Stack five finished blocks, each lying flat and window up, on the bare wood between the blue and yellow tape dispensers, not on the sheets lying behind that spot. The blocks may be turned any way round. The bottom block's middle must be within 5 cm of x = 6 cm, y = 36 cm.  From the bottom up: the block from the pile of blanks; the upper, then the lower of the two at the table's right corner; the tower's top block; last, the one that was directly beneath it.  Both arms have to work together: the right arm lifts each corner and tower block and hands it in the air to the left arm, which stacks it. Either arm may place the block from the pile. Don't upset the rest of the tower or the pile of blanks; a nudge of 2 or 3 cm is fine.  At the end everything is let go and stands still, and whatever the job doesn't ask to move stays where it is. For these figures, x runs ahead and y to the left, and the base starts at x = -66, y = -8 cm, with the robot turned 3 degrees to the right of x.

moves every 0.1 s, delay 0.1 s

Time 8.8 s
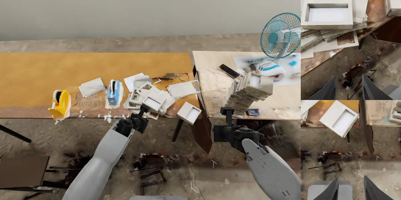C556 R575661316501585553600499499034e623635194 L492694345540575553580499441034e430647216 E500556

B518501500
B520501500
L500498500 B520502500
B520502500
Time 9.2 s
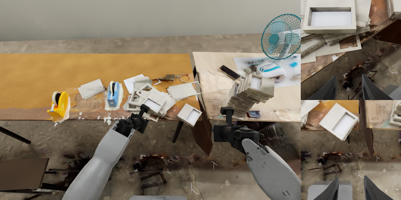C556 R576659317501585553600499498034e624633194 L493693347540575552580499440034e431645217 E500556

B520502500
B520502500
L500498500 B520502500
B520502500
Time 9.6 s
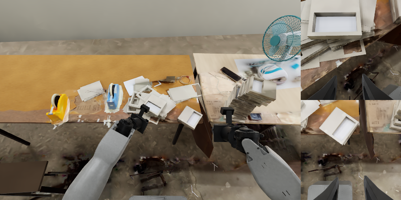C556 R573659315501585553600499499034e622634193 L490693345540575553580499441034e428645215 E500556

B520502500
B520502500
L500498500 B520502500
B520502500
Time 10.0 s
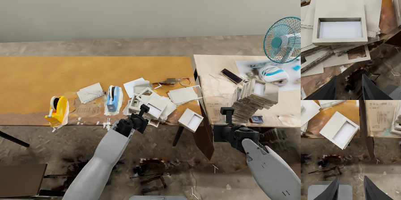C556 R574661316501585553600499499034e622636193 L491695346540575552580499440034e429648216 E500556

L500498500 B520502500
B520502500
L500498500 B520502500
B520502500
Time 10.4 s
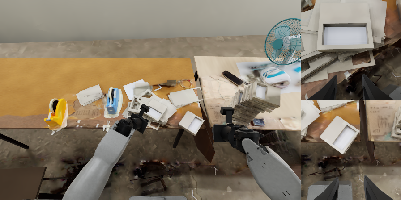C555 R575659320501585553600499498034e623634197 L492693350540575552580499440034e430646221 E500556

B520502500
B520502500
B520502500
B519502500
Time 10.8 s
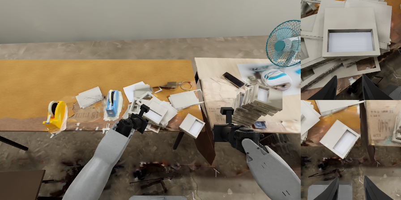C556 R575663319501585553600499498034e622638196 L492697349540575552580499440034e429650220 E500556

L500498500 B519502500
L500498500 B519502500
L500498500 B520502500
B520502500
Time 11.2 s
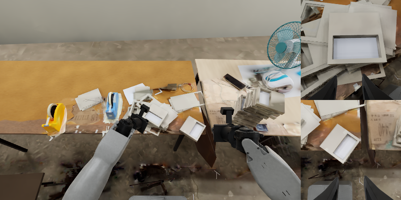C556 R575660318501585553600499499034e624634196 L492694347540575553580499441034e431646218 E500556

B520502500
L500498500 B520502500
B520502500
L500498501 B520502500
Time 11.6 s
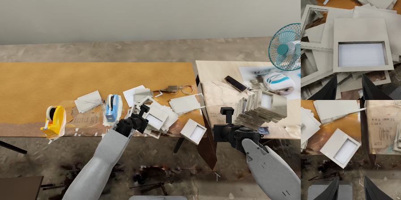C556 R573661317501585553600499499034e622635195 L490694347540575552580499440034e429647217 E500556

B520502500
B520502500
B515502500
B510501500
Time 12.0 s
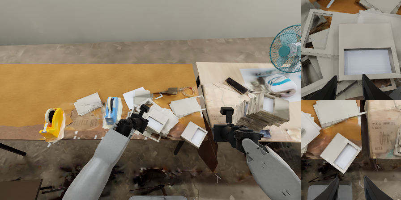C556 R574662316501585553600499498034e622636193 L491695346540575552580499440034e429648216 E500556

B506501500
hold
hold
hold
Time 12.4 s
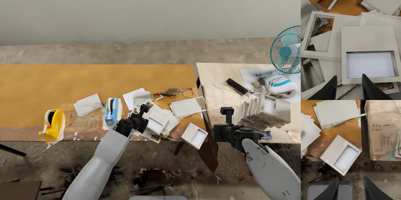C556 R574660317501585553600499499034e623634194 L491694346539575553581499441034e430646216 E500556

L500498500
L500501501
L500503503500499501500
L500503503
L502502504
L501504505
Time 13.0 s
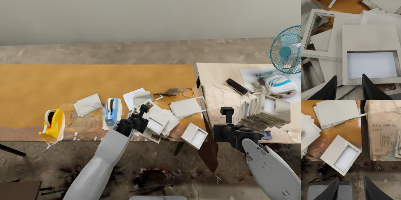C556 R574660317501585553600499499034e623634194 L491695346539576552581499441034e431647216 E500556

L500503505501499501500
L500502504
L501503504500499501500
R500498500 L501504504
